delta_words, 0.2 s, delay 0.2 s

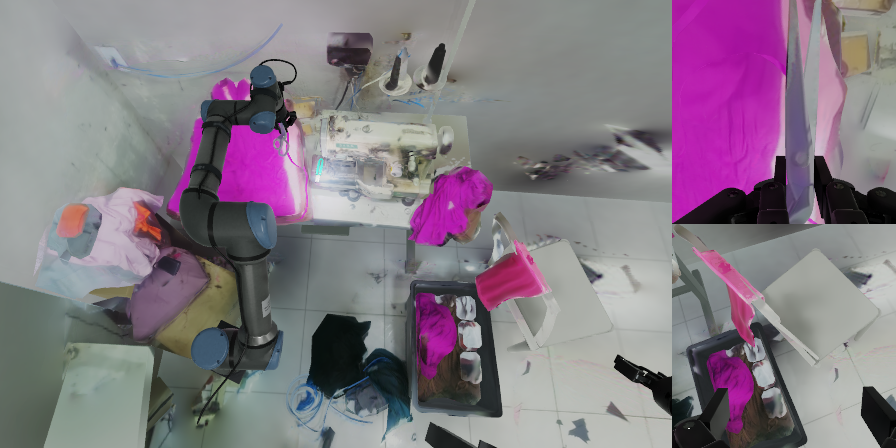R 709 915 -1, 18 88 44, 92 1 -40, 88. L -204 1156 848, 6 99 11, 98 -8 17, 20. Camera 1325, 0 93 37, 100 0 0

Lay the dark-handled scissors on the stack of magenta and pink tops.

L left 24 down 5 near 11 cw 1 close 20
